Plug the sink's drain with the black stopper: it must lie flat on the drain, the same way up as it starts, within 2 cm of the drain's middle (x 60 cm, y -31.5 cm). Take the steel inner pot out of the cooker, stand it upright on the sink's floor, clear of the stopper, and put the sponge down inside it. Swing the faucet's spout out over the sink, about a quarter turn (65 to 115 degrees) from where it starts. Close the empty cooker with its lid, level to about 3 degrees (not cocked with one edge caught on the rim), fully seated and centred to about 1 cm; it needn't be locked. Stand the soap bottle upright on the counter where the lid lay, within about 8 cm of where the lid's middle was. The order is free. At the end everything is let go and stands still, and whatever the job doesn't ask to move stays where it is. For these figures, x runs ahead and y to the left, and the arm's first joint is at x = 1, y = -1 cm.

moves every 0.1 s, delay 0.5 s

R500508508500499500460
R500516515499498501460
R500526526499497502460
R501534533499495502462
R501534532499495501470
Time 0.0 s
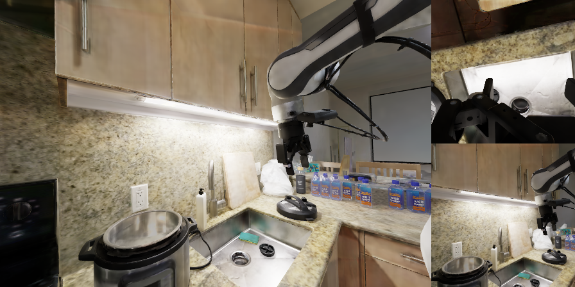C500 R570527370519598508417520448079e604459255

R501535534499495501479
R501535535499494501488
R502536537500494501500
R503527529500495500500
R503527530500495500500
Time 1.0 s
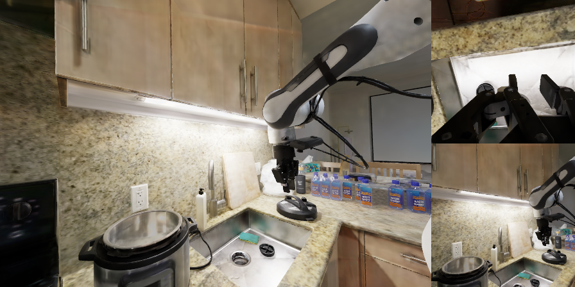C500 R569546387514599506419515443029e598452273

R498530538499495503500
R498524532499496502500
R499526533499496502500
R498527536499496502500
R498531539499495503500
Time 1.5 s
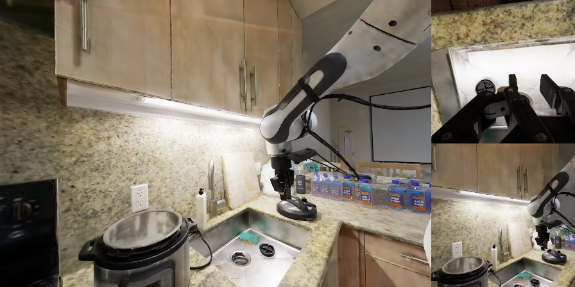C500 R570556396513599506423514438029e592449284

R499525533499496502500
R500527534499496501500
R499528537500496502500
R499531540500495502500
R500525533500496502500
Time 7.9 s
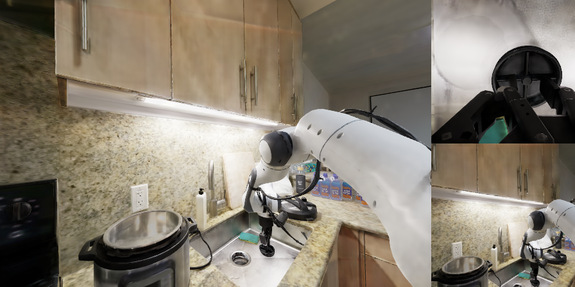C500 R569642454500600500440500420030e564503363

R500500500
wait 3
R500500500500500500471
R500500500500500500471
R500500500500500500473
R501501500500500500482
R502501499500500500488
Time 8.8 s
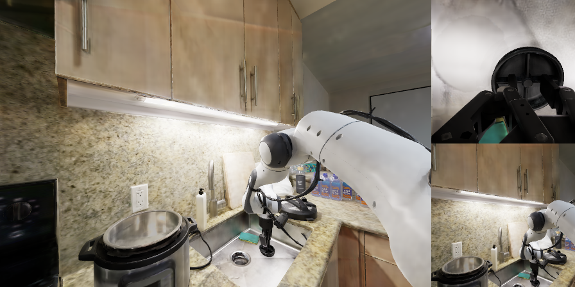C500 R569644454500600500440500420030e564504364

R502501499500500500488
R502501499500500500488
R502501499
R502501499
R502501499
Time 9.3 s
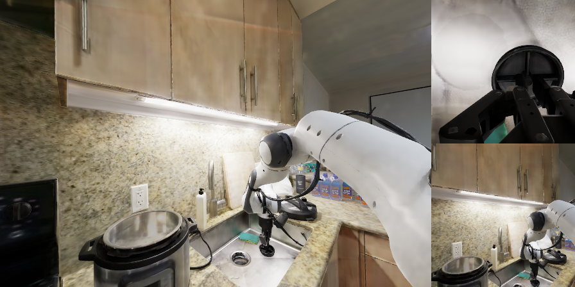C500 R569643454500600500440500420013e564504364

R502501499
R502501499
R502501499
R502501499
R502501499
R502501499
R502501499
R502501499
R502501499
R501492499
R500483499
R490475497500505500490
R479468495500510500490
R465471490499517499490
R454477483498521499490
R462484480497518499490
R463488477497519499490
R464488477497522499490
R474488480497519499490
R472487481497518498490
R470487481497519498490
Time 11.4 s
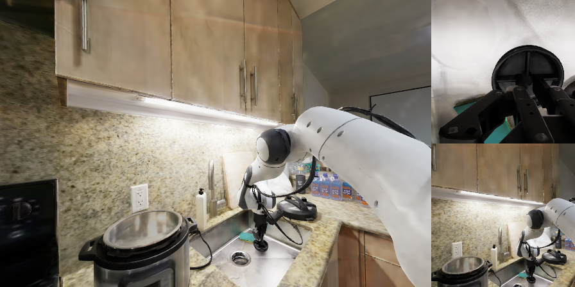C500 R559638456499600502430501428013e561501362

R470489481497517499490
R470491481497514499490
R474494482497510499490
R478496483497507498490
R487497486497505498490
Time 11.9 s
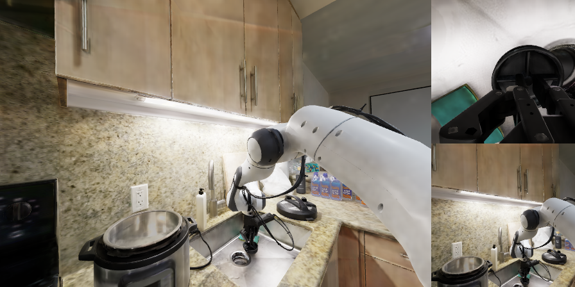C500 R545638453499600502417501445013e553501359

R491501487497504498490
R495504489497504498490
R497503490497503498490
R498505492497503498490
R497505494498503498490
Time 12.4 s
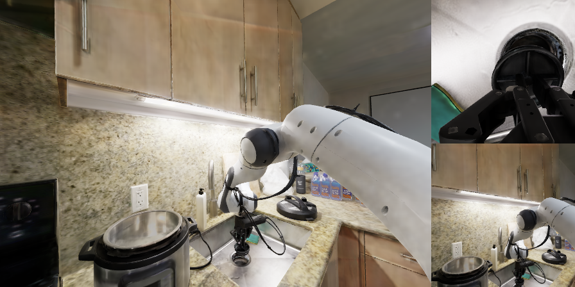C500 R534638450499600502411500455013e548501357

R497505495498503498490
R496506497499503499490
R496506498
R496506499
R496503500
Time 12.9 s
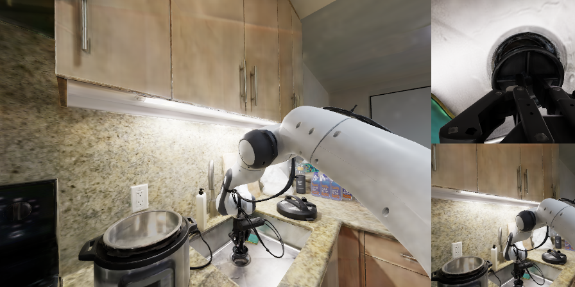C500 R532640448499600501410500455013e546502357

R496501501
R496500501
R496500501
R496500501500502499517
R496500501500502499517
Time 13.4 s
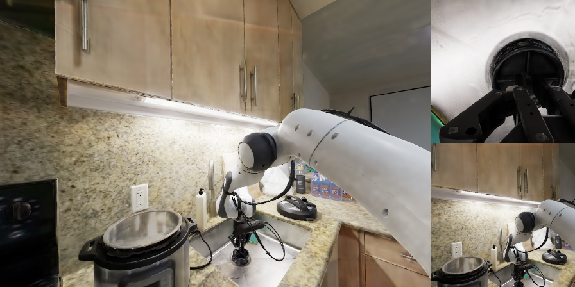C500 R532643447500600500410500456013e546504357

R496500501500502499517
R497500500500501499509
hold
R501499499
R502499499
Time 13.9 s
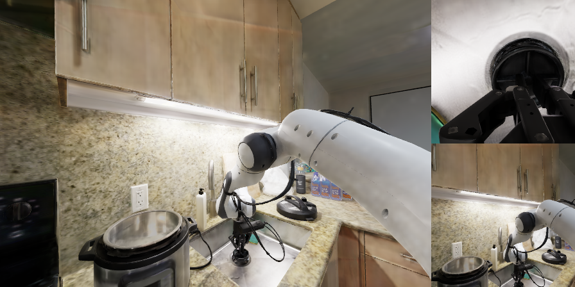C500 R532643447500600500410500457017e546504357

R503499499
R502499499
R502499499
R501499498
R500499498
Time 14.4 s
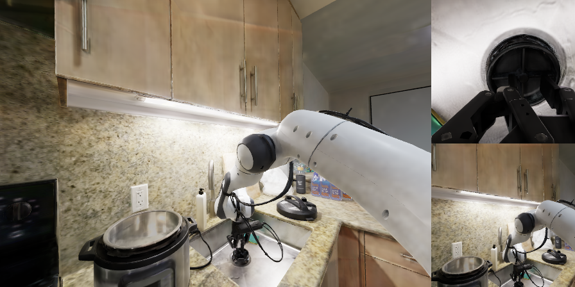C500 R531644447500600500409500458030e545505357

R500499498
R500499498
R500499498
R501499498
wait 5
R504489497
R507478496
R512460492
R515445486
R512433474
R508427462
R500426450
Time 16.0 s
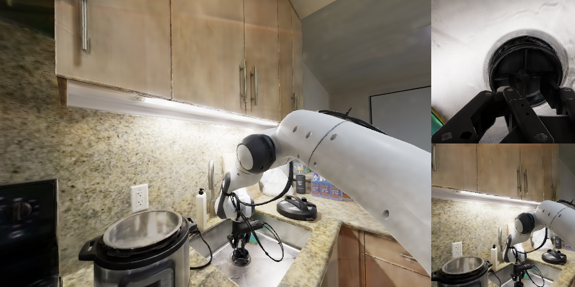C500 R532643447501600500409501458030e545503356

R494429442
R491431438
R491433437
R492433438
R492433439
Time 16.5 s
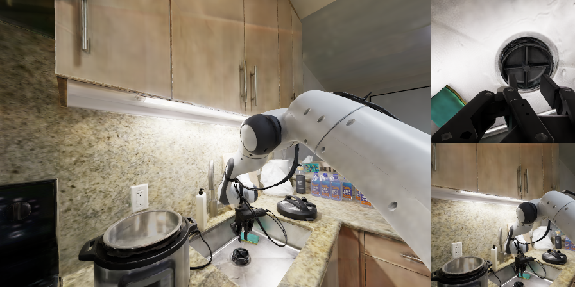C500 R535625445500600501409501459030e547490350

R491434441
R489434442
R486436443501502501500
R483437444502502501500
R479439445503503502500
